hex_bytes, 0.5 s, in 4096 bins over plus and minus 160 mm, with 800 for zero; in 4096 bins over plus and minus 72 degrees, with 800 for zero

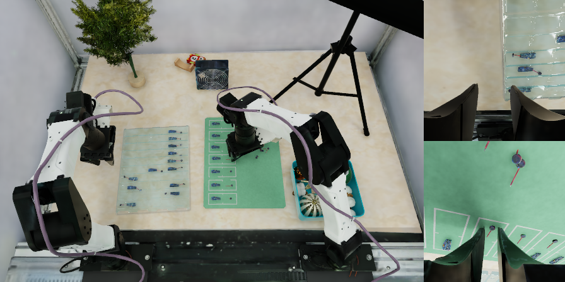R 50 937 466, 6 100 -1, 34 -3 -94, 14. L -335 847 413, 1 97 24, 100 -1 -1, 40. Camera 959, -2 87 49, 100 2 0

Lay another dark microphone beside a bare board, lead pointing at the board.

8607CE79A81B80A316D728008008008008008008BF
